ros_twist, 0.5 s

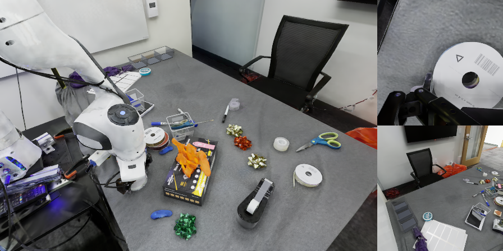R 312 -299 2, -6 17 -98, 92 40 2, 87. Camera 255 -751 616, 41 63 -66, 81 -59 -5

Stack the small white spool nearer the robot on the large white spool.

twist: {linear: {x: 0.000, y: -0.001, z: 0.000}, angular: {x: 0.00, y: 0.00, z: 0.00}}
gripper: {position: 0.088}
